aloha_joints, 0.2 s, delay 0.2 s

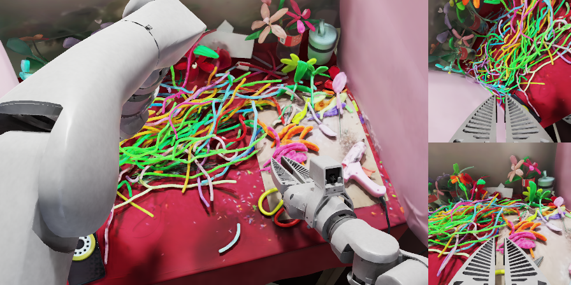R joints -87 -9 0 -139 33 -62 -16, 548 -146 79, 84 20 -51, 11 -97 -19, 17. L joints -66 -5 154 -75 -135 63 -2, 585 190 227, 24 32 -92, -63 -67 -40, 16. Camera 43 75 1053, 51 -8 -86, -16 -99 0
[-1.156, -0.086, 2.690, -1.312, -2.354, 1.096, -0.041, 0.13, -1.515, -0.159, -0.006, -2.434, 0.581, -1.075, -0.285, 0.14]

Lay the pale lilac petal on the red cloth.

[-1.156, -0.086, 2.690, -1.312, -2.354, 1.096, -0.041, 0.13, -1.295, -0.263, 0.031, -2.253, 0.226, -1.180, 0.000, 0.15]
